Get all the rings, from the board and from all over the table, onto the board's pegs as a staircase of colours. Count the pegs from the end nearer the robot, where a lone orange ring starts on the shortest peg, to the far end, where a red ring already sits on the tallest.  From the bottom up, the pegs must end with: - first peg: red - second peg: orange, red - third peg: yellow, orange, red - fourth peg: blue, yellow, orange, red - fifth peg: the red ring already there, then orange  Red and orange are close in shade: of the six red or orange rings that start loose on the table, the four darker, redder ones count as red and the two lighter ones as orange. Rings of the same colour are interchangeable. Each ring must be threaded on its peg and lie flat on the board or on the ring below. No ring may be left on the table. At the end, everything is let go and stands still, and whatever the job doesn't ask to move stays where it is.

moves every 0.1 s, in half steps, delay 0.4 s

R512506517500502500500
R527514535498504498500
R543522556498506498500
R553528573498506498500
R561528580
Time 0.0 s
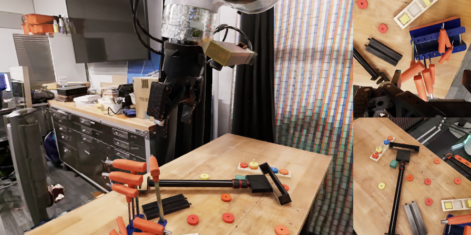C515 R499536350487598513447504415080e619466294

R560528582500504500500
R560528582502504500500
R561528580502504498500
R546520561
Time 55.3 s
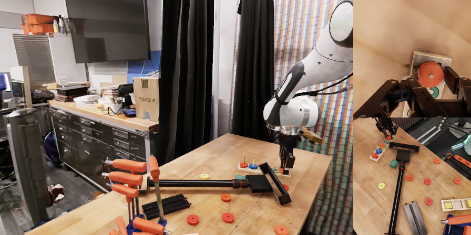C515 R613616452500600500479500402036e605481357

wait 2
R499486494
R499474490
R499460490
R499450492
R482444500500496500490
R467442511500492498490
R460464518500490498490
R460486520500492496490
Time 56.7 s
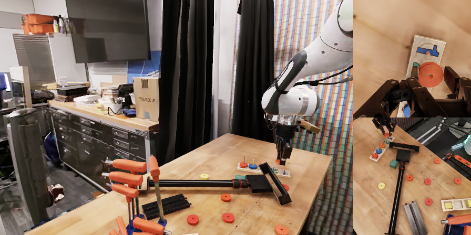C515 R608606453498600500482500402036e605478353

R497520514
R499524512
R499526510501498494490
R501524512
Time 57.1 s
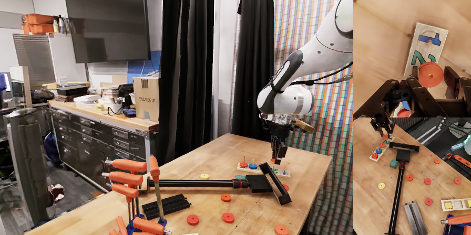C515 R604606454498600500485500401036e604478353

R501518512
R501514514
R502510516
R502510516
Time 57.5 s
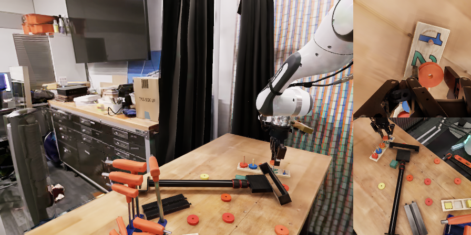C515 R604608454498600499485498401036e604479355

R503510514
R501510512
R501508508
R501504506
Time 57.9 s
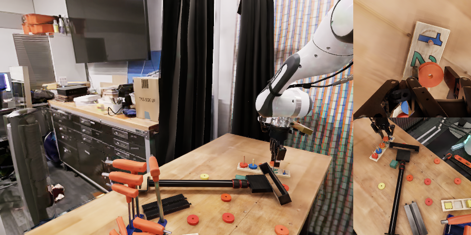C515 R604609454498600498485498401036e604480355

R502500504
R504498500
R504498498
R502498498
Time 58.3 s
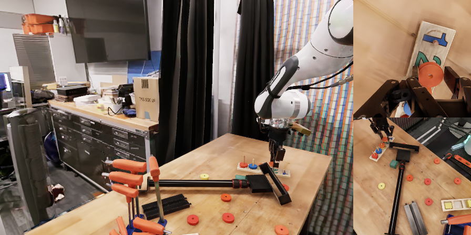C515 R604610456500600500487500401036e603481356

hold
hold
hold
hold
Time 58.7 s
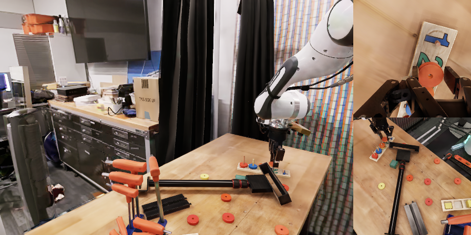C515 R604610456500600500486500401036e603481357

R498500498
hold
R498502498
R498504498
R500504498
R500506498
R500506498
R500506498
R498506498
R498506498
R498506500
R500506500
hold
hold
R500500498
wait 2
